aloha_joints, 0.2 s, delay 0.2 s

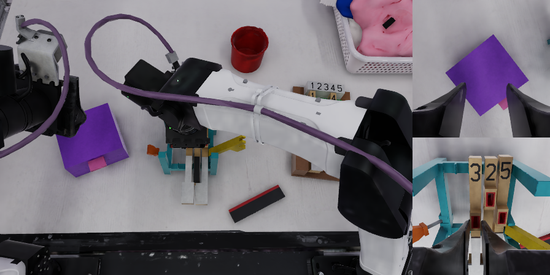R joints 57 118 98 -59 20 56, 255 33 86, 35 -2 -94, -2 -100 2, 13. L joints -10 59 48 -35 3 4, 279 254 169, 67 -17 -72, -25 -97 0, 50. Camera -3 6 699, 40 -1 -92, -1 -100 1
[-0.175, 1.022, 0.843, -0.609, 0.053, 0.062, 0.56, 0.992, 2.066, 1.706, -1.030, 0.342, 0.975, 0.14]

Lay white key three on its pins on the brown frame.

[-0.175, 1.022, 0.843, -0.609, 0.053, 0.062, 0.56, 0.997, 2.058, 2.049, -1.365, 0.349, 0.991, 0.00]
